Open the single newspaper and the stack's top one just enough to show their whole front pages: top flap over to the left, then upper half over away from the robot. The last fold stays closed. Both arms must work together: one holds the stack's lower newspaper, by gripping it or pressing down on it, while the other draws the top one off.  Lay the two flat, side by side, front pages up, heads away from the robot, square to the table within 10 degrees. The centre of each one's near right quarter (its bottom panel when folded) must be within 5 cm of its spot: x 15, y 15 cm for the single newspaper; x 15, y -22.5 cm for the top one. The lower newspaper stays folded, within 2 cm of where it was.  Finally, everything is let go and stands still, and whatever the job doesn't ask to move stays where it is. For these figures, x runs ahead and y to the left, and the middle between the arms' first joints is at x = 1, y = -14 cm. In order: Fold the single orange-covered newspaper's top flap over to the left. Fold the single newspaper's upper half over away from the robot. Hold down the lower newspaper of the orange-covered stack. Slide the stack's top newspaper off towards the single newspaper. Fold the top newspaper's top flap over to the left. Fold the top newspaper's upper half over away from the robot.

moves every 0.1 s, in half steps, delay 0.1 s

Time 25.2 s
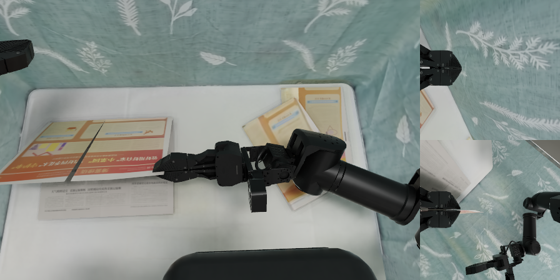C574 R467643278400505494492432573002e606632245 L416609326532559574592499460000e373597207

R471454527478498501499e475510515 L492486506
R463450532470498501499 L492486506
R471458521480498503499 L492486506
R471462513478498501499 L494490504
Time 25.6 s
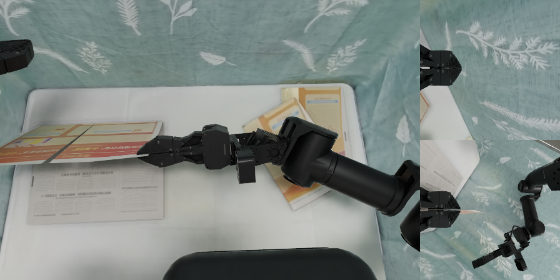C574 R461635284400503492492447585002e601634248 L416608327533558574592499460000e373597207

R463460514466498500499 L496494502
R456450506464498502499 L498496502
R456456500464498502499
R460462498464498502499
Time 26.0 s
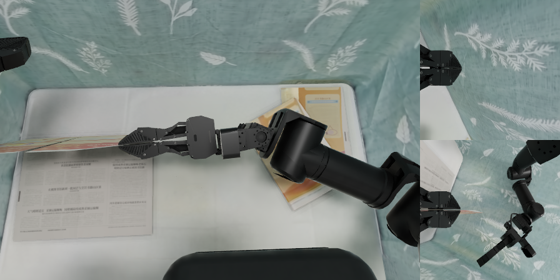C574 R453628286400502491490470595002e596635252 L416607327532558575592500461000e373597207

R464468500464498500499
R470476501464498500499
R474480501464500502499e468514500
R480490505464500500499e472516493
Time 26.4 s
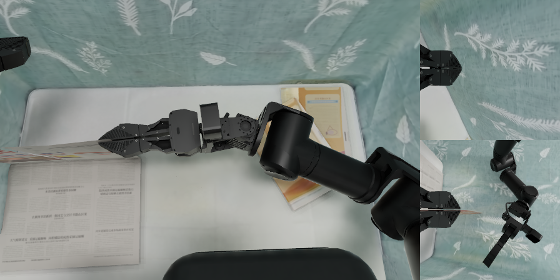C574 R446623286401499489489497599002e590636255 L415607327532557575592500461000e373597207

R486496507462500500499
R494506534462502500499
R497516558462500500499
R497522572466500500499
